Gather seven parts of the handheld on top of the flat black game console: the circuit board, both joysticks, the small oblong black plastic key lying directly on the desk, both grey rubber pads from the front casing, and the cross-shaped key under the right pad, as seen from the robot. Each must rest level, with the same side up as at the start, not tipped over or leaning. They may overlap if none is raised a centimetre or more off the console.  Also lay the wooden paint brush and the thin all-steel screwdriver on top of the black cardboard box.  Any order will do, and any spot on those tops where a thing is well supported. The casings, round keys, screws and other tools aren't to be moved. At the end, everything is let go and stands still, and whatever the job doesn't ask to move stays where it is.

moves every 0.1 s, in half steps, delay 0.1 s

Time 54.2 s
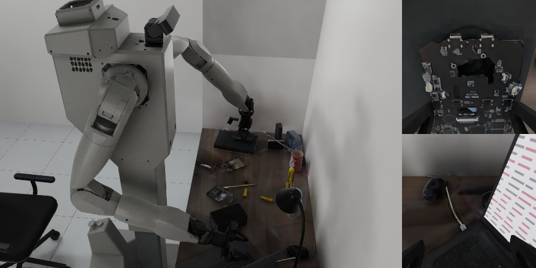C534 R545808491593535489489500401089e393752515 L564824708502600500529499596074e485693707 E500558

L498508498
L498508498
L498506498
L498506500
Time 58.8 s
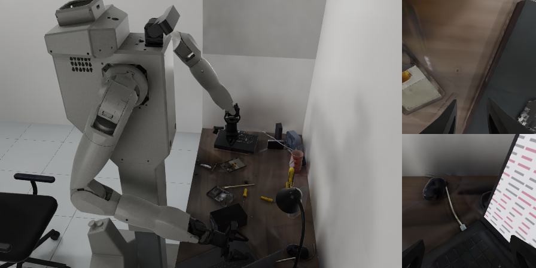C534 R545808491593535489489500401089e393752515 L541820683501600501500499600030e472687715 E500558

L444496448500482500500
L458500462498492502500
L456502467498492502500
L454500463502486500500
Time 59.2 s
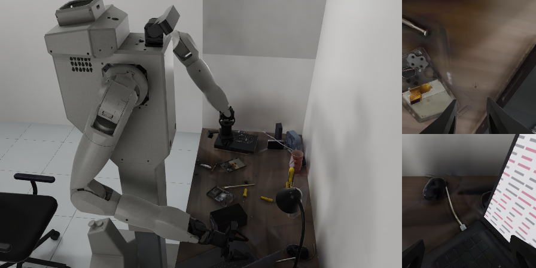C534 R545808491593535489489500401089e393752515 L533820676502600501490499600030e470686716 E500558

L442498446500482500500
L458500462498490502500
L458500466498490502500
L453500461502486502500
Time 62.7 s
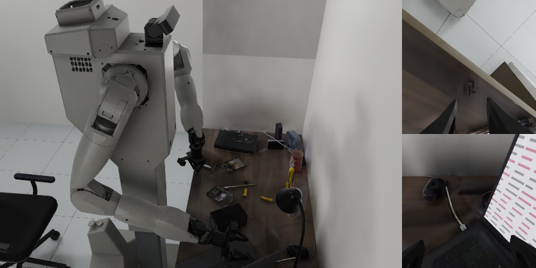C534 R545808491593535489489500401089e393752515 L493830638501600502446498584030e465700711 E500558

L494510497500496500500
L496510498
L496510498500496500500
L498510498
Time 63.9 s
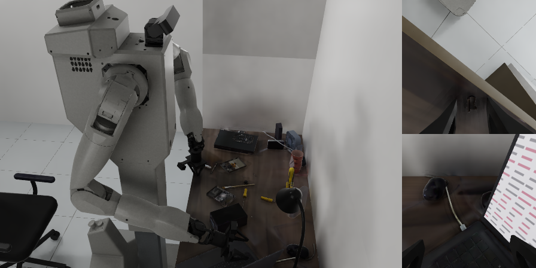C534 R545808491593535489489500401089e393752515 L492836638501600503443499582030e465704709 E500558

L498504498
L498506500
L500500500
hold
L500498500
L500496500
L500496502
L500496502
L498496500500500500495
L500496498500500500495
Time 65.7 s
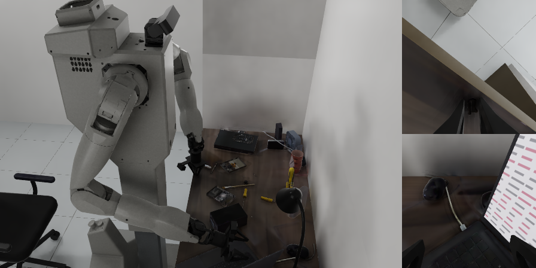C534 R545808491593535489489500401089e393752515 L492836638502600502443499582014e465704708 E500558

L500498500500500500495
L500498500500500500495
L500496500500500500495
L500498500500500500495
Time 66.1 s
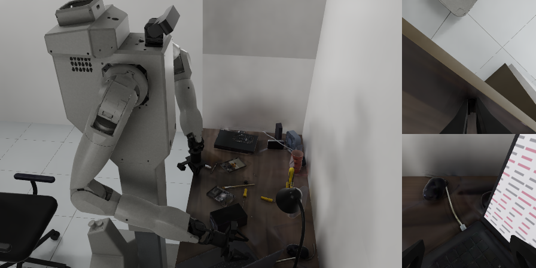C534 R545808491593535489489500401089e393752515 L492836637502600502443499582008e465704708 E500558

L500498500500500500495
L500498500500500500508
hold
hold
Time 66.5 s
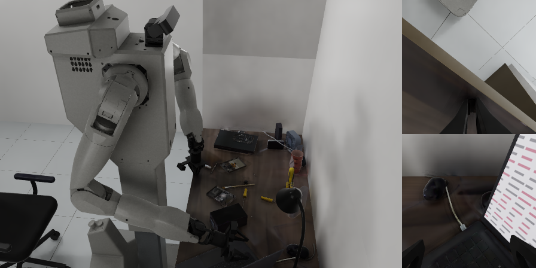C534 R545808491593535489489500401089e393752515 L492836637502600502443499582008e465704709 E500558

hold
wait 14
L502472504
L505446508
L515434523500494500500
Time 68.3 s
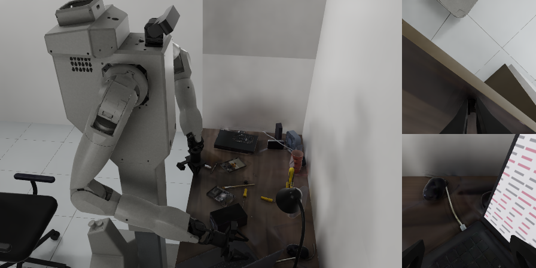C534 R545808491593535489489500401089e393752515 L491834637501600502444499583009e465703709 E500558

L530434535502488500500
L546454549502478498500
L551474561502472498500
L538488550502476498500
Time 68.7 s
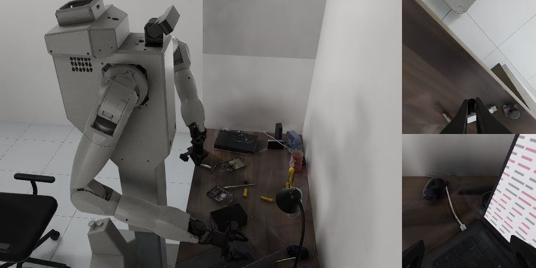C534 R545808491593535489489500401089e393752515 L495824643500600502435498576009e463694714 E500558

L540492554502476498500
L544492556500474498500
L542492554500476498500
L545490562502476498500
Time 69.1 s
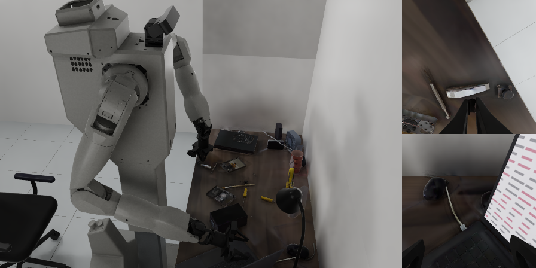C534 R545808491593535489489500401089e393752515 L502823652500600501422499563009e463690716 E500558

L547490561502474500500
L542492554502478500500
L548490555502476498500
L548490557500472498500
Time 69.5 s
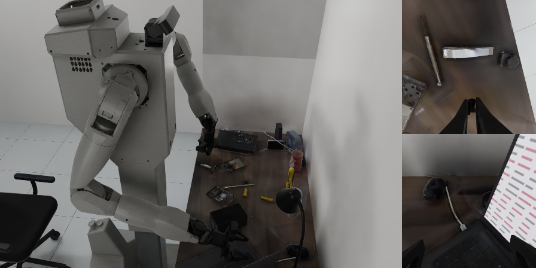C534 R545808491593535489489500401089e393752515 L510822663499600502413498549009e462686717 E500558

L544492554500476498500
L546490557502476498500
L546490557500474500500
L544490552500476498500
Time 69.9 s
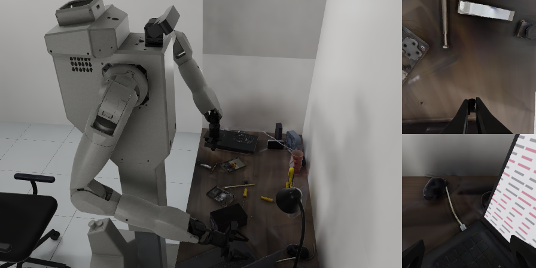C534 R545808491593535489489500401089e393752515 L517821673498600502405498532009e463685718 E500558

L546490555502476498500
L546490557502474498500
L542492552502476498500
L546490551502476498500
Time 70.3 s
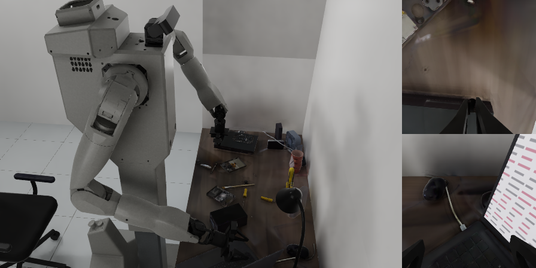C534 R545808491593535489489500401089e393752515 L526820684499600502401498513009e463684718 E500558

L544490552500474500500
L542492550500476500500
L535502540502482498500
L523514524500488498500
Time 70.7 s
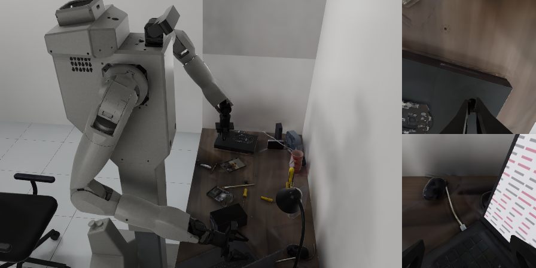C534 R545808491593535489489500401089e393752515 L532819694499600502400499498009e464684718 E500558

L516520514500490500500
L511510507
L506510499
L502512498
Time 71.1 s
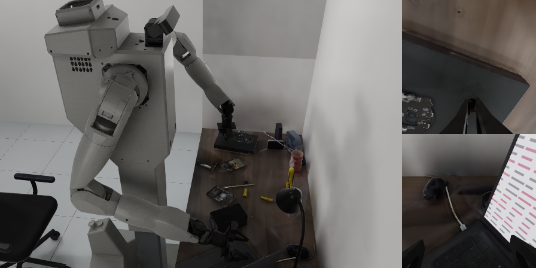C534 R545808491593535489489500401089e393752515 L535822697499600503400499492009e466687716 E500558

L504514498
L502514496
L500512496
L500510498
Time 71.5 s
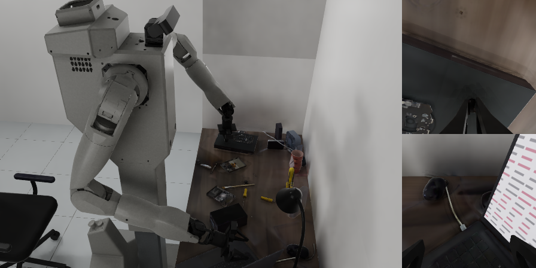C534 R545808491593535489489500401089e393752515 L535825697499600503400499492009e466689716 E500558

L502510498
L502506498
hold
L502500498498500500528
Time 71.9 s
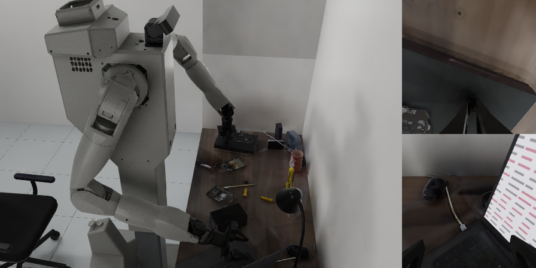C534 R545808491593535489489500401089e393752515 L535827697499600503400499492009e467690715 E500558

L502498500498500500528
L502498500500500500518
L502498498
L502496498
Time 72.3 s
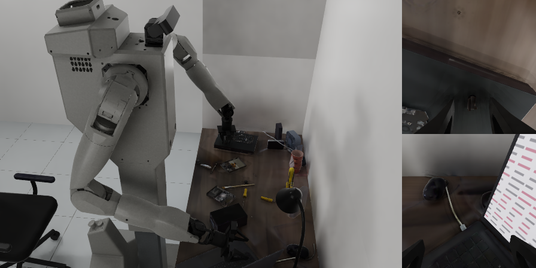C534 R545808491593535489489500401089e393752515 L535827697499600502400499492036e466690715 E500558

L502496498
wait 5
L500474500
L500450502
L478448484500498498500
L463456478502494498500
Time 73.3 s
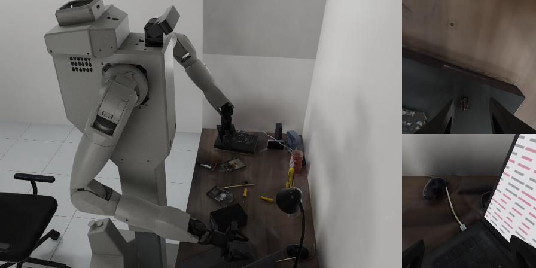C534 R545808491593535489489500401089e393752515 L533823694498600501400498492036e465687716 E500558

L455470471
L444486462500496502500
L441496456500494500500
L437496453498494500500
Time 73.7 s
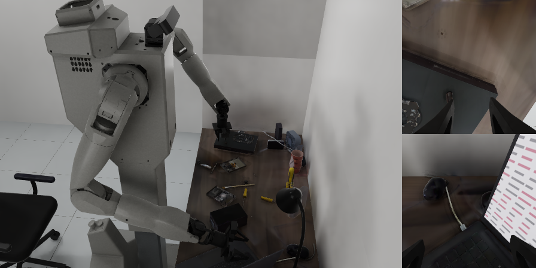C534 R545808491593535489489500401089e393752515 L527818688500600502401500488036e462681719 E500558

L457498473
L459496478502496502500
L454496469502494500500
L440494450498494500500
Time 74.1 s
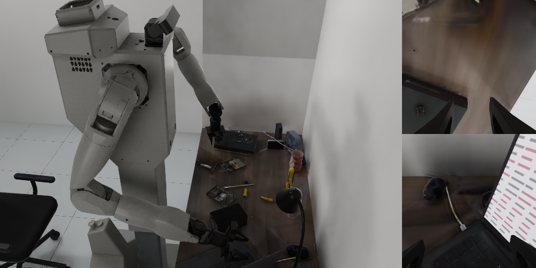C534 R545808491593535489489500401089e393752515 L518818681500600502401500485036e460680720 E500558

L454498469
L455498475500496502500
L454494469502494500500
L440492452500494500500
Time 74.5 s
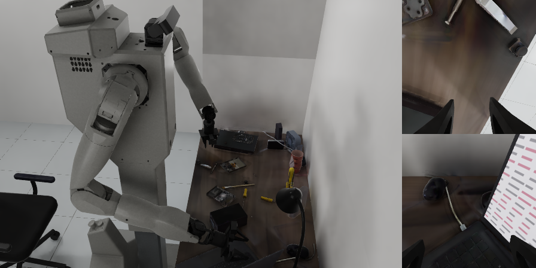C534 R545808491593535489489500401089e393752515 L509818673500600502402500482036e458679720 E500558

L456496469
L457504476500496504500
L465508478
L465508470500496500500
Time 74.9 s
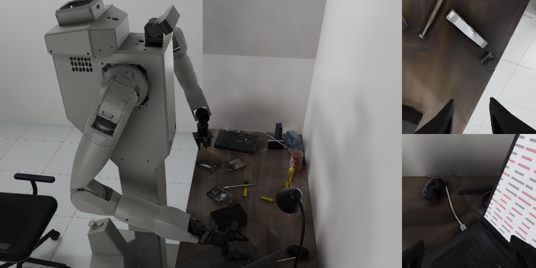C534 R545808491593535489489500401089e393752515 L500818668499600502402500478036e457679721 E500558

L466506467
L476504482
L489508495
L496514498
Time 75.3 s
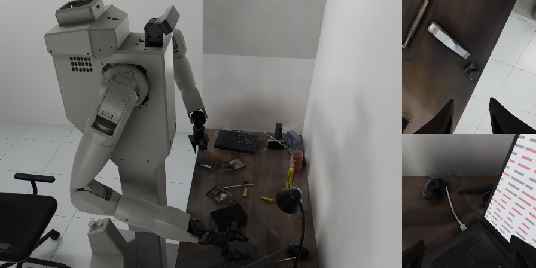C534 R545808491593535489489500401089e393752515 L495819663499600501403499477036e457680720 E500558

L496516498
L494516499
L494514499
L494514499
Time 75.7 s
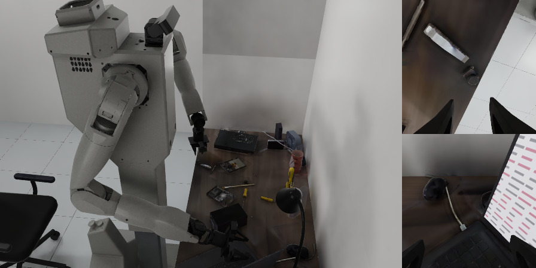C534 R545808491593535489489500401089e393752515 L495822663499600502403499477036e457683720 E500558

L494514499
L496510498
L498504500
hold
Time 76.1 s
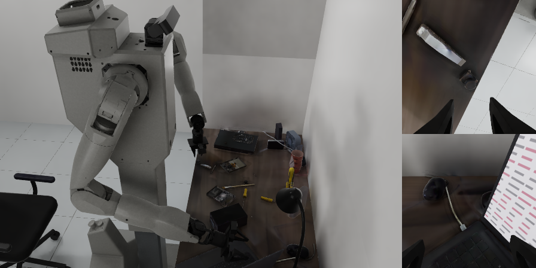C534 R545808491593535489489500401089e393752515 L494824662499600502403499477036e457684719 E500558

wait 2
L498506502
L498510502500498500500
L498510500
L498510498
